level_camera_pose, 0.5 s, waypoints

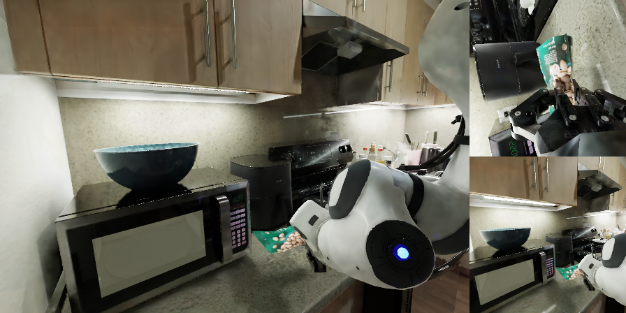R 184 312 492, 2 49 87, -4 87 -49, 22. Camera 446, -1 14 99, 100 4 0
R546578373502549587496587451022

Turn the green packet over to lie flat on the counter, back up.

R544564368506547588496588453000
